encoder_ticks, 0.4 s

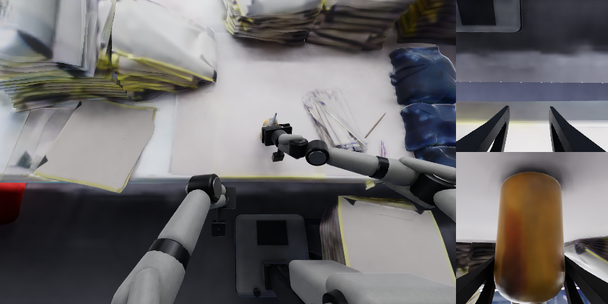R joints -49 13 -72 -93 -95 -11 -62, 518 121 83, 75 12 -65, -17 99 -1, 63. L joints -94 80 -112 -109 -66 -49 -21, 221 322 90, -2 0 -100, 0 100 0, 40. Camera 162 297 754, 35 0 -94, 1 -100 0
1488,2199,1227,992,966,1920,1342,63,977,2962,775,810,1301,1486,1805,40

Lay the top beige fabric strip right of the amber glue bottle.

1488,2195,1226,997,963,1917,1349,90,977,2962,775,810,1301,1486,1805,40
